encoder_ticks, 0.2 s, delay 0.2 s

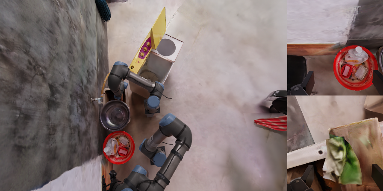R joints -115 -152 -115 1 92 82, 416 -580 509, 8 0 -100, -95 32 -8, 88. L joints -45 -53 -111 -84 70 41, 375 308 1202, 48 -1 -88, 0 -100 1, 88. Camera 116 -1 2259, -2 -25 -97, -100 10 0
736,321,743,2058,3093,2986,88,1534,1441,779,1090,2840,2509,88

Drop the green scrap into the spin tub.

736,318,745,2060,3093,2986,84,1534,1441,779,1090,2840,2509,88
